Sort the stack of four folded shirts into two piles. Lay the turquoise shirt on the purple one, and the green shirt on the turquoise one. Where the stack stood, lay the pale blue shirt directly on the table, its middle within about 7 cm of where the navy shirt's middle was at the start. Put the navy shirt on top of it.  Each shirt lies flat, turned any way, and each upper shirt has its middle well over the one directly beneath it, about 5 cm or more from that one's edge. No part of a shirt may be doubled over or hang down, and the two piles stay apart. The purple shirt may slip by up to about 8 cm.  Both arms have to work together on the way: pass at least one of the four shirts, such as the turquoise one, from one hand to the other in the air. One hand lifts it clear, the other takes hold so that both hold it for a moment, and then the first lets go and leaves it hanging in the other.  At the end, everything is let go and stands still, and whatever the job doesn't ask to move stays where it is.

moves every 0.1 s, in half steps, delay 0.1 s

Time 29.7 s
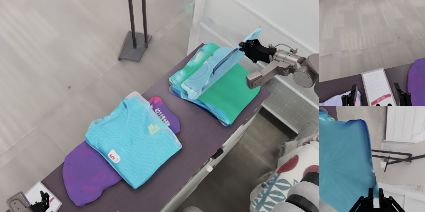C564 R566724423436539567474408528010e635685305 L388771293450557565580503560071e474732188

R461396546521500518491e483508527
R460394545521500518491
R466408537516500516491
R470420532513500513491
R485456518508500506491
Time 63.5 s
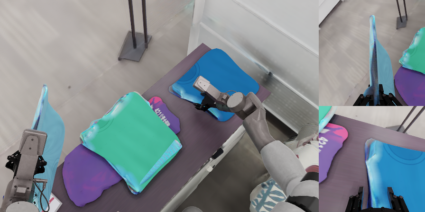C564 R537792400455576547556483581047e597727295 L412696313475559577591542497010e428695191

R499528502
R498522499
R497514500500498500482
R496510499500498500482
R494508500500498500460
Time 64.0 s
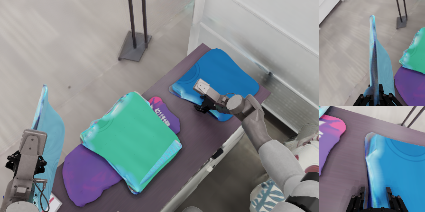C564 R537797401454576547555483582036e595727296 L412696313475559577591542497010e428695191

R496508502500500500469
R497506500501500498483
R496504499501498498491
R499468504507498495491
R503434513513498490491
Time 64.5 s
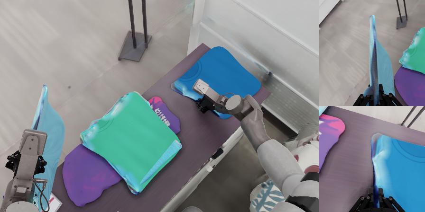C564 R536797402455576548555482581010e595727297 L412696313475559577591542497010e428695191

R511406527523498485491
R522396536528500482491
R527394543529498480491
R530398546529498480491
R536402554531498479491
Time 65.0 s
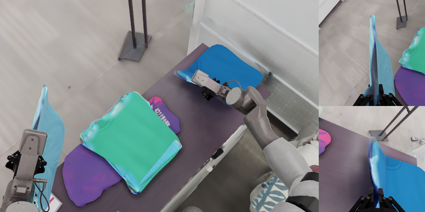C564 R541774410465570563551458575010e601725297 L412696313475559577591542497010e428695191

R538406555529498480491
R541408557528500482491
R541408560528500482491
R541408560525500482491
R539404559524498484491
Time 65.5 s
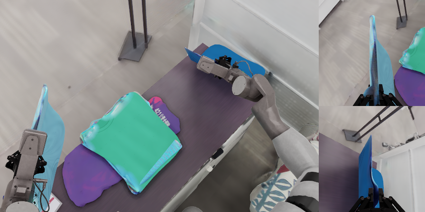C564 R551751424476557578542433562010e607719302 L412696313475559577591542497010e428695191

R535398558524498484491
R536398556523500485491
R535398555522500487491
R535398555520500488491
R533396554519498487491
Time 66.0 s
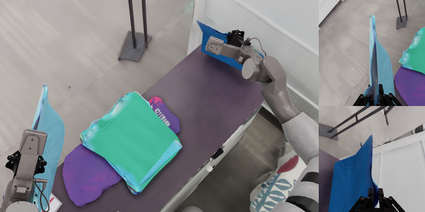C564 R560727438482544588532418548010e611712310 L412696313475559577591542497010e428695191

R535394555519500487491
R533404548517500489491
R526418540516500490491
R515454523508500494491
R504480508e508486506
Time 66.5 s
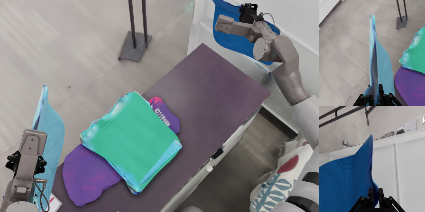C564 R567706449486533593524410536010e613704317 L412696313475559577591542497010e428695191

R497496500
hold
hold
hold
R471498491501494498491
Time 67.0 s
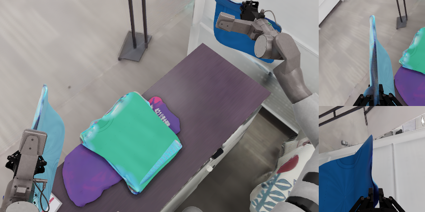C564 R568705450486533593524410536010e614703318 L412696313475559577591542497010e428695191

R442498482501490498491
R429498479502488501491
R429498479502486501491
R429500479500486500491
R429498479499488502491
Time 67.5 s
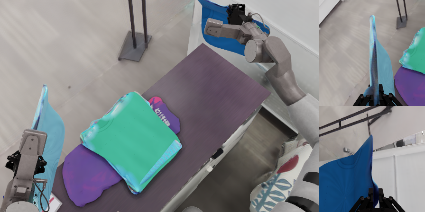C564 R554705446478533592520409537010e612703319 L412696313475559577591542497010e428695191

R429498479499488502491
R426498480502486501491
R429498479502486501491
R429498479500488500491
R427498478500488500491
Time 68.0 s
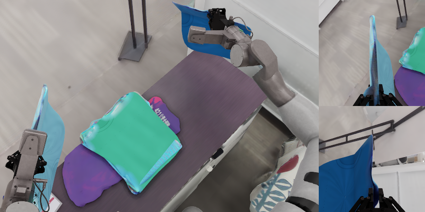C564 R536705440468533589516409539010e608704322 L412696313475559577591542497010e428695191

R429496479500488503491
R429498479499486502491
R426496480500486500491
R430496481502488501491
R429498479500486503491
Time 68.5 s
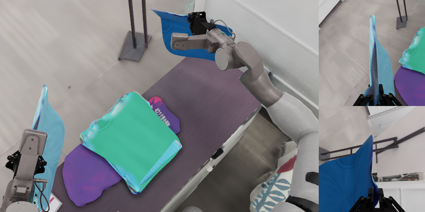C564 R519705435458533585511409541010e602705325 L412696313475559577591542497010e428695191

R427498478499486502491
R430498481500488500491
R429496479500488500491
R427498478500486500491
R427496478500486503491
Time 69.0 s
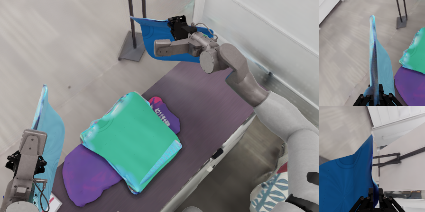C564 R501705430449533579506409542010e595706327 L412696313475559577591542497010e428695191

R429498479499488502491
R426498480500488500491
R429494479502486501491
R428496477500486503491
R427498478499488502491
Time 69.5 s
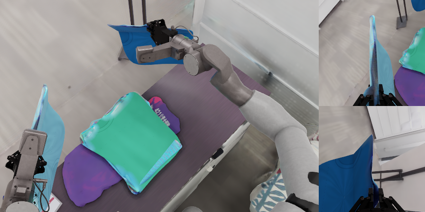C564 R484706425440533573502409542010e586707329 L412696313475559577591542497010e428695191

R428498477500488500491
R431498473500488500491
R430502468500488500491
R432502466500488500491
R441508456499488502491
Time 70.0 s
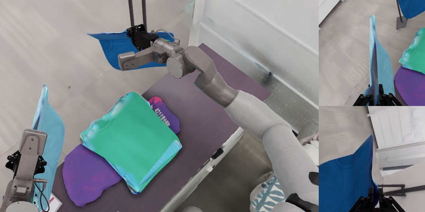C564 R467706418433533566497409542010e576707330 L412696313475559577591542497010e428695191

R451514446500490503491
R458518444502492501491
R479528438
R496528434497498500491
R502532432
